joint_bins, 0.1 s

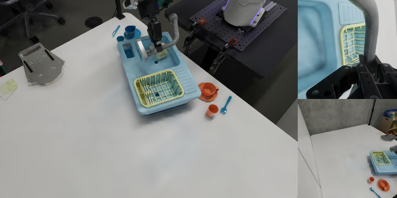R joints -35 21 8 -134 60 126 -49, 480 -73 202, 27 70 -66, 33 58 75, 18. Camera 818 228 657, -32 -33 -89, -73 68 1

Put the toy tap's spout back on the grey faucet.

128 137 125 144 120 110 154 1
